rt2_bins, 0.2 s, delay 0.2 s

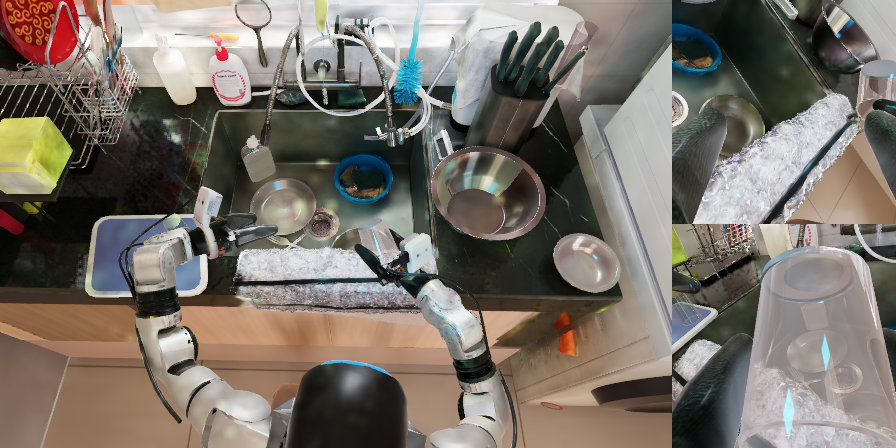R 360 -5 132, 68 72 -8, 70 -68 -22, 57. L 356 212 150, 61 -72 -33, -49 -67 55, 78. Camera -5 -6 862, 47 10 -88, 15 -99 -3

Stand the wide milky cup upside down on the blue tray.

0 131 148 130 131 117 134 204 127 120 130 122 128 121 0
